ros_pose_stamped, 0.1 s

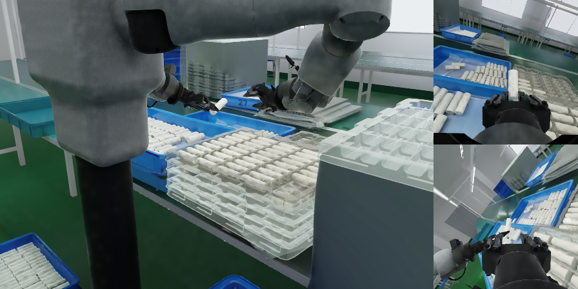R 492 -57 294, 31 91 -27, 56 -41 -73, 47. L 513 119 227, 86 -16 -48, -2 -96 29, 25. Camera -456 -790 567, 69 64 -33, 68 -73 0
right_pose: {position: {x: 0.4923, y: -0.0568, z: 0.2943}, orientation: {x: -0.783, y: -0.154, z: -0.300, w: 0.523}}
right_gripper: {position: 0.0471}
left_pose: {position: {x: 0.5129, y: 0.1190, z: 0.2274}, orientation: {x: 0.858, y: 0.065, z: 0.492, w: 0.130}}
left_gripper: {position: 0.0250}

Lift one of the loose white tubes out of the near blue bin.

right_pose: {position: {x: 0.4926, y: -0.0569, z: 0.2944}, orientation: {x: -0.783, y: -0.154, z: -0.301, w: 0.523}}
right_gripper: {position: 0.0463}
left_pose: {position: {x: 0.4990, y: 0.0651, z: 0.2486}, orientation: {x: 0.827, y: 0.077, z: 0.530, w: 0.172}}
left_gripper: {position: 0.0072}
